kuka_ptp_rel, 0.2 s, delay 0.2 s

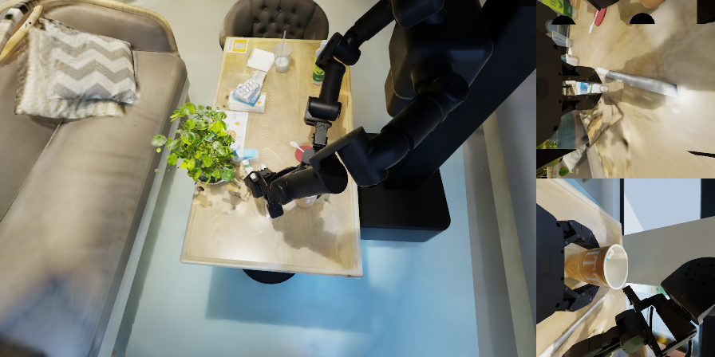R joints -38 -4 84 -79 -35 11 4, 307 344 54, 14 91 -38, 99 -16 0, 81. L joints 70 131 20 -87 -100 12 22, 507 264 30, 30 -60 -74, 90 44 0, 24. Camera 403 828 1114, 4 -46 -89, -100 -7 -1

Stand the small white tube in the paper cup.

R: GRIP(77.7)
L: PTP_REL {A1 0.31, A2 0.13, A3 0.12, A4 0.34, A5 0.03, A6 0.18, A7 0.22}
L: GRIP(15.4)
